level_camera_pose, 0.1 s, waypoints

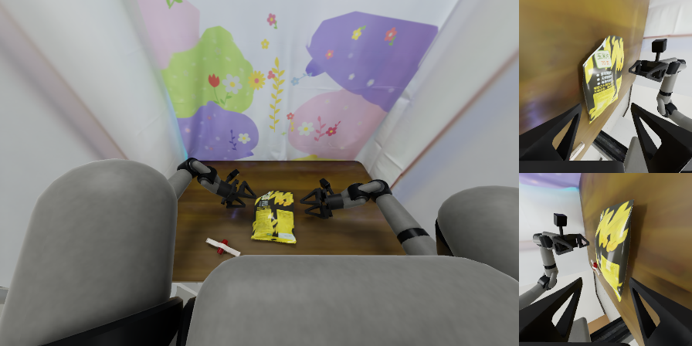R 186 555 349, -90 43 8, 42 90 -4, 73. L -41 550 371, 82 56 -8, 56 -83 -5, 79. Base. Camera 638, 1 72 69, 100 -1 0
R546639337410543508542590496073 L490637343582556492556417495079 B500500500

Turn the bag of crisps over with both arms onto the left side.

R546639338409541509541591497073 L489638343579561493560420495079 B500500501
